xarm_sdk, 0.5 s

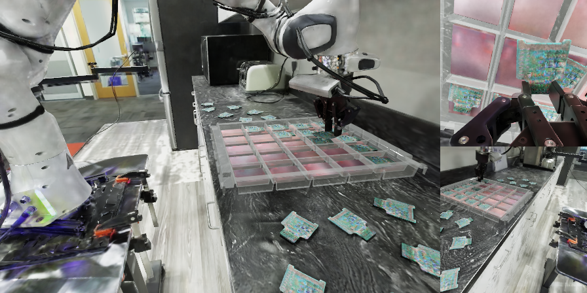R 766 -27 76, 19 2 -98, -17 99 -1, 29. Camera 334 -521 324, 17 88 -45, 98 -21 -3
arm.set_servo_cartesian([765.5, -27.3, 75.5, -179.2, 11.2, -170.3])
arm.set_gripper_position(280)

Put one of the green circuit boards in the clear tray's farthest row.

arm.set_servo_cartesian([803.0, -50.2, 56.5, -179.6, 10.9, -185.3])
arm.set_gripper_position(1)
